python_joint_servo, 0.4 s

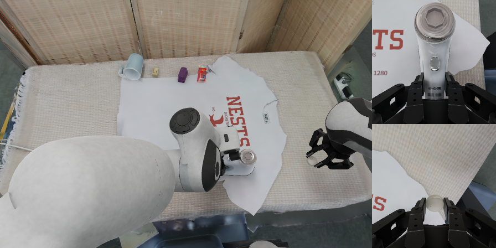R joints -4 -19 -35 -157 -6 130 -10, 283 -439 153, -7 20 -98, -92 -39 -1, 28. L joints -31 7 -21 -145 -44 163 36, 316 -150 113, -1 -37 -93, -100 2 1, 28. Camera 94 -10 844, 45 -5 -89, -10 -99 0
right.servo_j([-0.065, -0.339, -0.615, -2.737, -0.100, 2.273, -0.183])
right.gripper.move(0.028)
left.servo_j([-0.540, 0.116, -0.363, -2.529, -0.768, 2.850, 0.630])
left.gripper.move(0.028)

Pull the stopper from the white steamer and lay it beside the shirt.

right.servo_j([-0.013, -0.158, -0.676, -2.628, 0.009, 2.308, -0.305])
right.gripper.move(0.000)
left.servo_j([-0.465, -0.023, -0.299, -2.606, -0.803, 2.727, 0.781])
left.gripper.move(0.000)
